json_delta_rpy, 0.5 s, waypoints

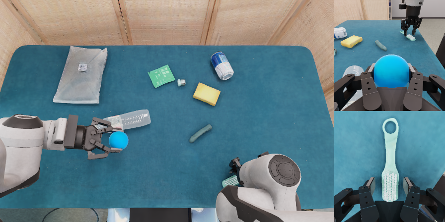R 319 -258 31, 0 0 -100, -88 -48 0, 51. L 408 167 137, 7 -93 -37, -100 -7 0, 51. Camera 254 -3 847, 35 2 -93, 7 -100 1

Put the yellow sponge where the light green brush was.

{"right": {"position": {"x": 111.0, "y": 37.9, "z": 60.0}, "rotation": {"roll": -0.1, "pitch": -0.1, "yaw": -16.2}, "grip": 1.00}, "left": {"position": {"x": 0.0, "y": 0.0, "z": 0.1}, "grip": 0.13}}
